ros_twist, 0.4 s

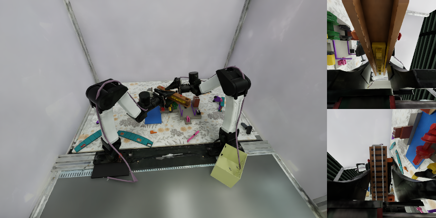R 314 -11 185, 7 99 -13, -5 -12 -99, 66. L 272 -37 196, 61 -79 6, 5 10 99, 48. Camera -381 67 707, 73 -6 -69, -8 -100 0

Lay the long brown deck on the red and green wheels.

right_twist: {linear: {x: 0.001, y: 0.000, z: 0.000}, angular: {x: 0.00, y: -0.01, z: 0.00}}
right_gripper: {position: 0.066}
left_twist: {linear: {x: 0.001, y: -0.002, z: 0.001}, angular: {x: -0.01, y: 0.00, z: 0.01}}
left_gripper: {position: 0.005}
